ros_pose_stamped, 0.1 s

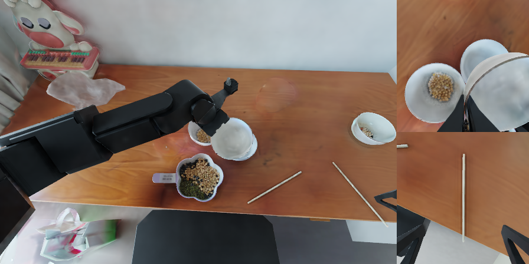R 302 -471 104, 25 11 -96, 40 -92 0, 99. L 484 -30 131, 17 -42 -89, -80 -59 13, 4. Base. Camera 216 24 567, 49 0 -87, -1 -100 0
right_pose: {position: {x: 0.3016, y: -0.4708, z: 0.1037}, orientation: {x: -0.970, y: -0.201, z: -0.134, w: 0.028}}
right_gripper: {position: 0.0993}
left_pose: {position: {x: 0.4838, y: -0.0298, z: 0.1314}, orientation: {x: 0.875, y: -0.424, z: 0.172, w: 0.157}}
left_gripper: {position: 0.0044}
base: {forward: 0.0000, left: 0.0000, turn_left: 0.000}

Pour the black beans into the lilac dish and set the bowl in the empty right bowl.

right_pose: {position: {x: 0.3017, y: -0.4705, z: 0.1036}, orientation: {x: -0.970, y: -0.201, z: -0.134, w: 0.028}}
left_pose: {position: {x: 0.4951, y: -0.0422, z: 0.1316}, orientation: {x: 0.872, y: -0.456, z: 0.122, w: 0.132}}
left_gripper: {position: 0.0000}
